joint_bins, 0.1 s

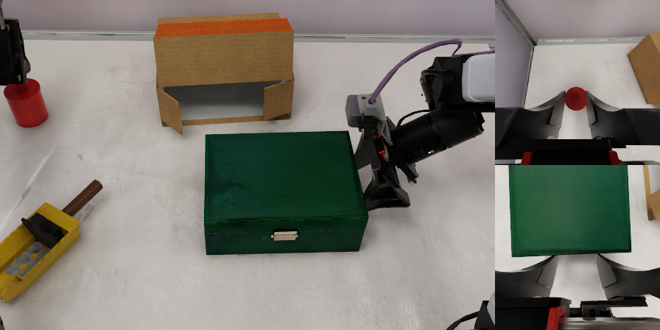R joints 2 104 62 -46 -52 -90, 309 -180 51, -1 79 -62, 100 4 5, 79. L joints 12 106 63 18 15 7, 510 396 120, 92 -2 -40, -3 -100 0, 39. Camera -246 -5 699, 67 0 -74, 1 -100 1

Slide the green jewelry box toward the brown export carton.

129 127 127 129 128 130 246 128 128 128 128 128 128 125
